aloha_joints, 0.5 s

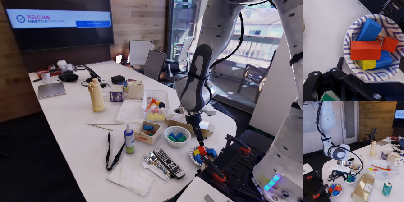R joints 0 32 -8 -143 -14 153 -41, 330 -70 100, -38 -12 -92, -70 69 19, 88. Camera 18 530 663, 67 -57 -47, -65 -76 1
[0.007, 0.563, -0.133, -2.501, -0.238, 2.672, -0.723, 1.00]

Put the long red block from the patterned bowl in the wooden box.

[-0.011, 0.594, -0.127, -2.492, -0.238, 2.703, -0.748, 1.00]
